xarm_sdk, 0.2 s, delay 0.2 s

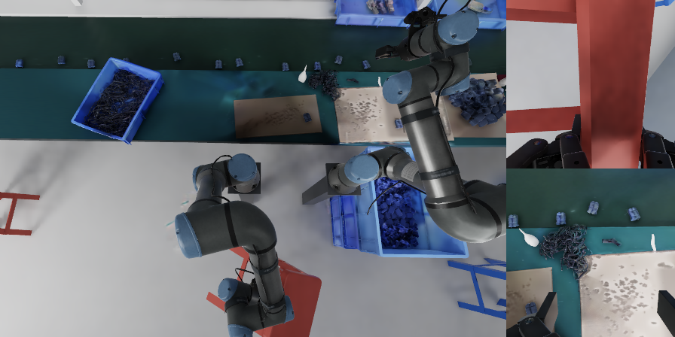R 375 -296 413, 46 1 -89, 1 -100 -1, 87. L -557 80 44, -33 -69 -64, -20 -62 76, 42. Camera -251 199 1157, 25 0 -97, 1 -100 0
right.set_servo_cartesian([375.3, -296.3, 413.5, -179.2, -27.7, 0.0])
right.set_gripper_position(845)
left.set_servo_cartesian([-557.2, 80.3, 43.8, 130.1, 3.9, -22.5])
left.set_gripper_position(403)

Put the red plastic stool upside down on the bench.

left.set_servo_cartesian([-542.1, 105.4, 48.1, 134.2, 3.9, -23.6])
left.set_gripper_position(9)
